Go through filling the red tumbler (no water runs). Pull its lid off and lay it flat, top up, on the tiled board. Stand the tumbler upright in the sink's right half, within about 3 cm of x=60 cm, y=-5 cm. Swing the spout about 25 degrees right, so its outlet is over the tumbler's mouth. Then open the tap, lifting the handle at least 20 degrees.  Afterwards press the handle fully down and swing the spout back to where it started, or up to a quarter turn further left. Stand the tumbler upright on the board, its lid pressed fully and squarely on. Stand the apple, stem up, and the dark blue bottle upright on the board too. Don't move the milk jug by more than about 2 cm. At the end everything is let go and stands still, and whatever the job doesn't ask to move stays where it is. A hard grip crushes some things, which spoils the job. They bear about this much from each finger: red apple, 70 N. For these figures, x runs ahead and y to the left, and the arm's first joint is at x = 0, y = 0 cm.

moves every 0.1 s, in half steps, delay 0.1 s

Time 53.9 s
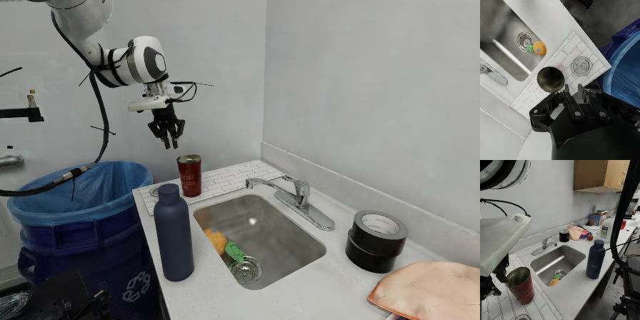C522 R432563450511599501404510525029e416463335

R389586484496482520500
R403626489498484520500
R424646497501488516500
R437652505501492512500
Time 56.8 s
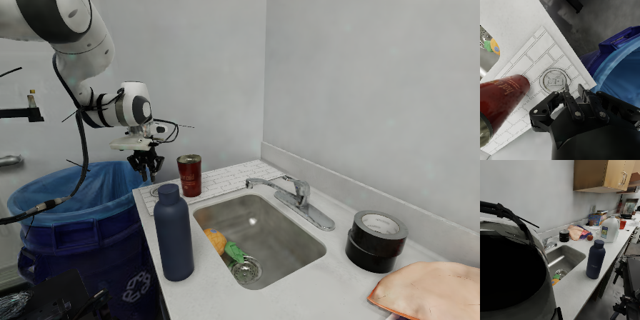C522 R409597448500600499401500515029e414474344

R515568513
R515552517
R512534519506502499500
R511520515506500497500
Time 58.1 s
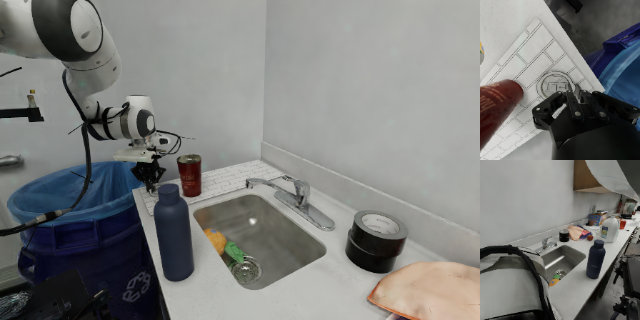C522 R410607449499600498401499516015e415479348

R508516499504500496486
R508516499504500496486
R508502499
R508488499
R508462499
R508436499
R511388513
R512350521
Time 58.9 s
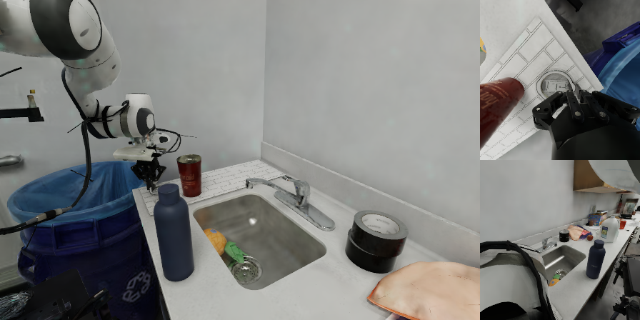C522 R410603450499600500401499516015e415477347

R518330552
R521328580
R535350603
R548378617
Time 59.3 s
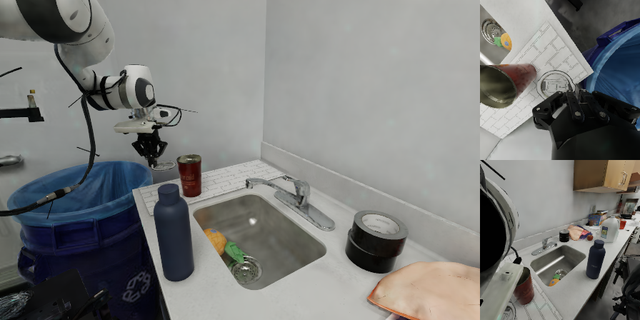C522 R413581458501600501401501517015e414474344

R540428596
R553448561
R570450526
R591436470
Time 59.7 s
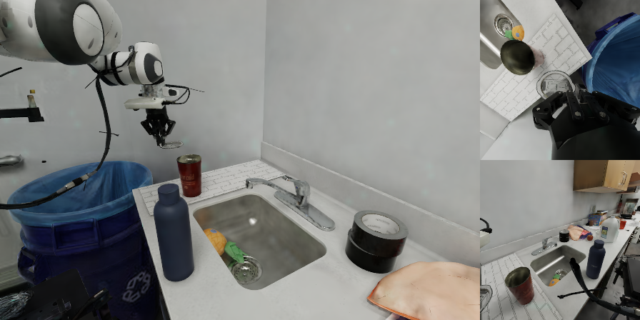C522 R420567468501600500401501517015e416480348

R607422421
R588446393
R559476375
R521518395
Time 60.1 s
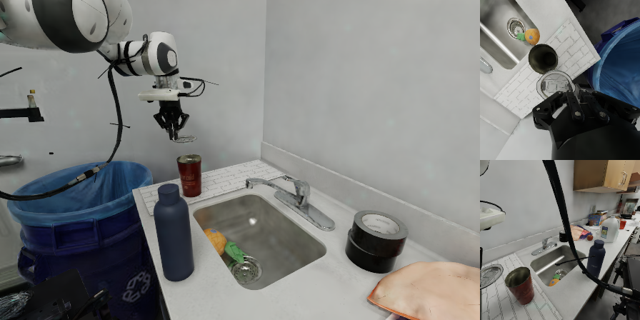C522 R434560462500600500401500517015e420475344

R495552419
R487546447
R491528465
R498504478
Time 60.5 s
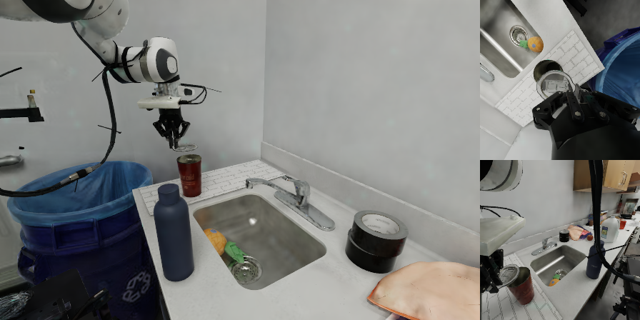C522 R435566453500600499401500516015e421468338

R501488484
R503482488
R503484488
R505488488
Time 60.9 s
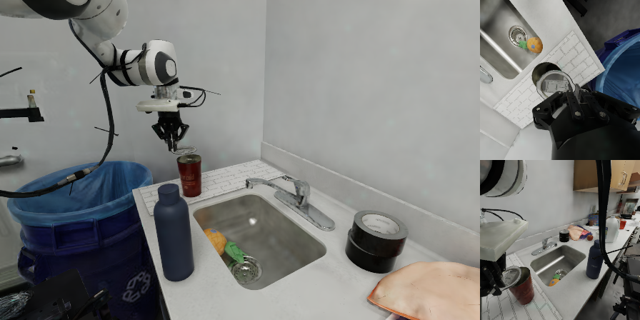C522 R434567452500600499401500516015e420467337

R503494490
R503498494
hold
R500504504
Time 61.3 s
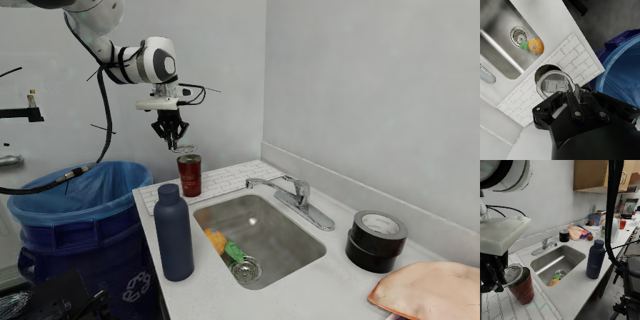C522 R435565450500600500401500516014e420465335

R500502504
R499502506
R499502506
R499502506
R499502506
R499502506
R499502506
R512506495
R523510484498500502490
R530516479
R530522475
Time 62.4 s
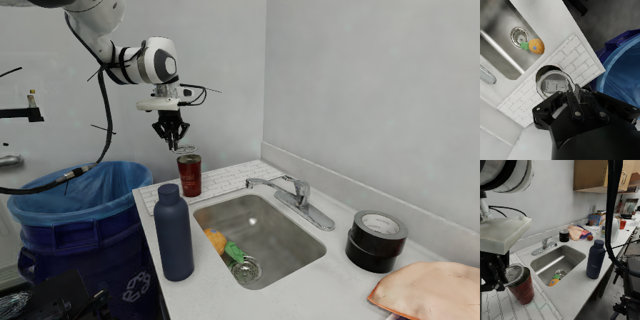C522 R437566449500600500401500517014e421464335

R520526480
R509528487
R503520490
R501512494
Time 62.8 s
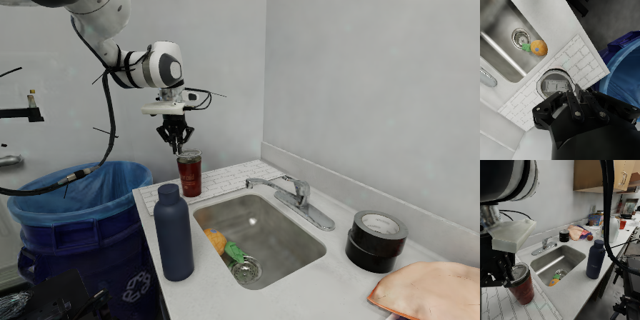C522 R440569447499600499401499517014e422464335

R501506494
R502504496
R502504496
R502504496
R502504496
R502502496
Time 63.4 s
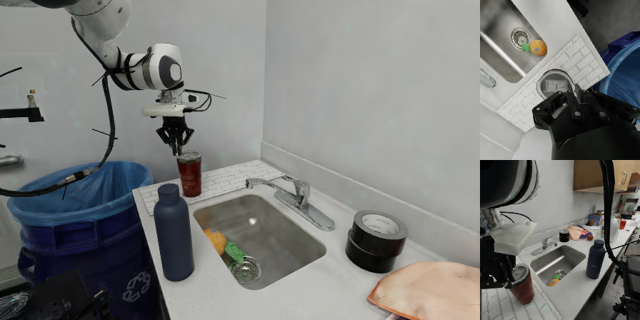C522 R439570447499600499401499517014e422465335

hold
hold
hold
R498500498
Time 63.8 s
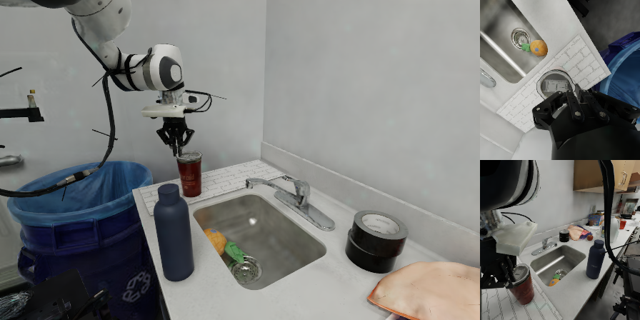C522 R440570447499600499401499516014e422465335

R498504498
R498508496
R498510498
R498510498
R498510500
R500510500
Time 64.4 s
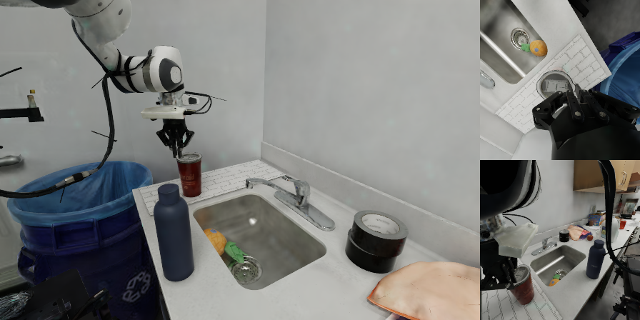C522 R440572446499600499401499516014e422465335

R500512500
R500512500
R500512500
R500510500
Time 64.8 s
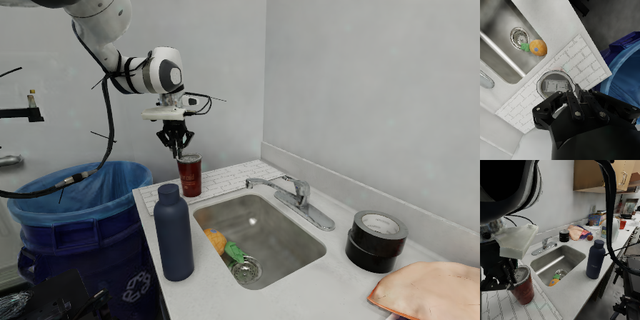C522 R440572446499600500401499516014e422465335

R500508500
R500506502
R500506502
R500504502
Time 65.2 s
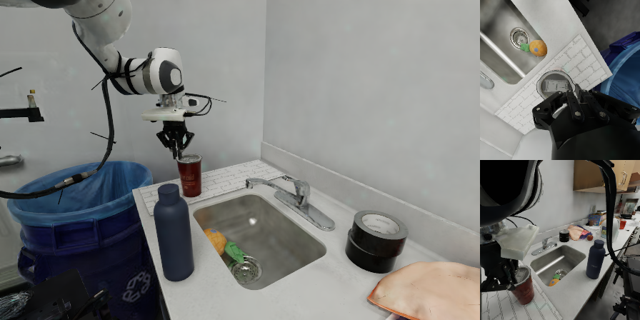C522 R440573446499600500401499516014e422465335

R500504502
R500504502
R500504502
R500504502
R500504502
R500504502
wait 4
R500502502500500500514
R500500500500500500514
R500494500500500500514
R502488500500500500506
